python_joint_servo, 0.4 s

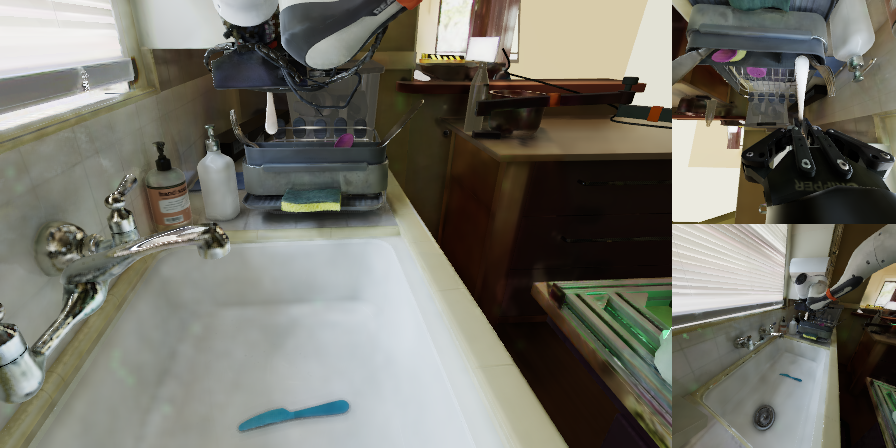R joints 15 25 -43 -96 -51 130 97, 623 -421 479, 1 -86 -51, 100 1 -1, 8. Camera 531 344 539, -4 -90 -44, -100 4 0
arm.servo_j([0.253, 0.429, -0.750, -1.671, -0.896, 2.274, 1.688])
arm.gripper.move(0.008)

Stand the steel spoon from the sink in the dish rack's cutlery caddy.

arm.servo_j([0.232, 0.479, -0.795, -1.672, -0.950, 2.348, 1.737])
arm.gripper.move(0.000)
